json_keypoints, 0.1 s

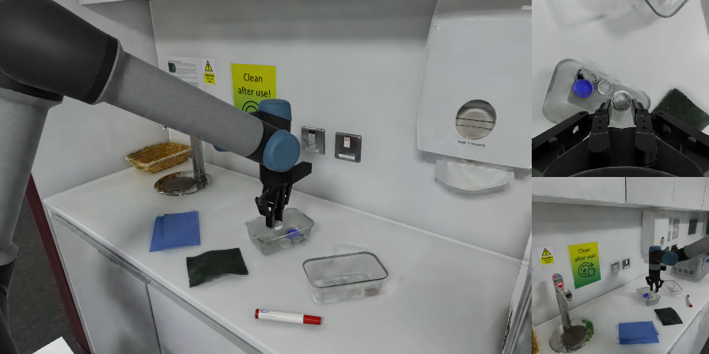R 631 -18 96, -5 0 -100, -99 -13 5, 29. Camera 45 -556 573, 66 63 -41, 68 -73 -3
{"arm": {"points": [636.4, -17.2, 216.0, 654.9, -14.6, 95.0, 606.7, -20.8, 97.3]}}

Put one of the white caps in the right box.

{"arm": {"points": [637.6, -18.4, 225.0, 642.3, -17.6, 104.7, 622.1, -19.9, 105.6]}}
